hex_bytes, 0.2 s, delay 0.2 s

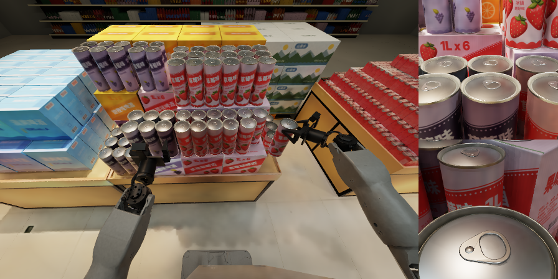R 389 492 481, -68 24 69, 72 3 69, 78. L -220 447 349, -1 0 100, 100 1 1, 89. Base. Camera 697, 0 77 63, 100 0 0

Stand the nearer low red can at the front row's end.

81C80A7F28008008005B0800800800800800800005800800800
